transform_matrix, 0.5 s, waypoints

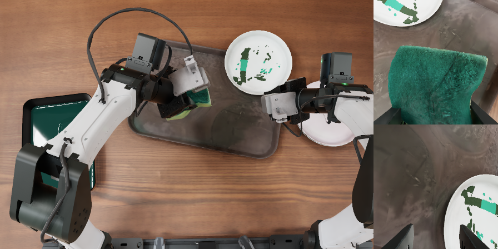R 359 -175 77, 30 62 -72, 86 14 49, 40. L 352 31 130, 16 -58 -80, -95 -30 3, 45. Camera 27 29 915, 31 1 -95, -2 -100 -2
right matrix: -0.407 0.862 0.301 0.359 0.767 0.144 0.625 -0.175 0.496 0.485 -0.720 0.077; gripper: 0.040
left matrix: 0.254 -0.954 0.158 0.352 -0.758 -0.298 -0.580 0.031 0.600 0.028 -0.799 0.130; gripper: 0.045

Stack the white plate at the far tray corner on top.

right matrix: -0.423 0.849 0.316 0.369 0.776 0.160 0.610 -0.174 0.467 0.503 -0.727 0.080; gripper: 0.041
left matrix: 0.254 -0.954 0.157 0.352 -0.759 -0.298 -0.580 0.031 0.600 0.028 -0.800 0.129; gripper: 0.029
